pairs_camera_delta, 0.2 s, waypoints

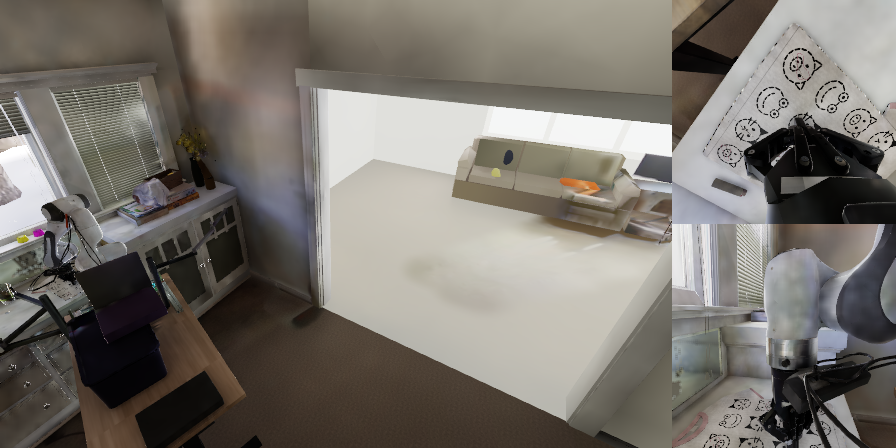R -1768 398 2132, 3 86 52, -98 13 -16, 2. Camera 1477, 0 -85 -52

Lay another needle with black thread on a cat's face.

position x=-8 y=+0 z=+4 rotation rx=+0.1 ry=-0.4 rz=+1.3 grip=-2
